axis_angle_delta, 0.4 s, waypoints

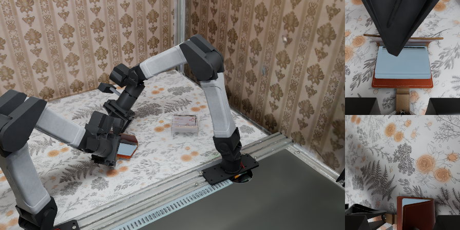R 277 -15 72, -2 64 -76, 63 -59 -51, 29. L 202 45 13, 51 -46 -72, -68 -74 -1, 18. Camera -630 252 762, 74 -39 -55, -47 -88 0

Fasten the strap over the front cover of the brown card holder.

right position: -0.9 0.0 -0.8; rotation: 0.03 1.00 -0.01 2.4; gripper: 3.0
left gripper: 1.3
